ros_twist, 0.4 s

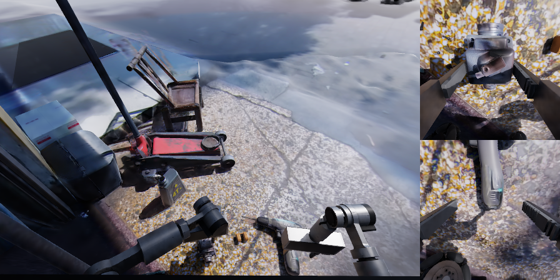R 374 -303 133, 1 0 -100, -11 -99 0, 86. L 424 35 99, 0 0 -100, 19 -98 0, 56. Base. Camera 145 -1 941, 71 2 -70, 1 -100 -2

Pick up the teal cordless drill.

right_twist: {linear: {x: 0.000, y: 0.000, z: 0.000}, angular: {x: 0.00, y: 0.00, z: 0.00}}
right_gripper: {position: 0.085}
left_twist: {linear: {x: 0.004, y: -0.003, z: -0.006}, angular: {x: 0.00, y: 0.00, z: 0.00}}
left_gripper: {position: 0.035}
cmd_vel: {linear: {x: 0.000, y: 0.000}, angular: {z: 0.000}}
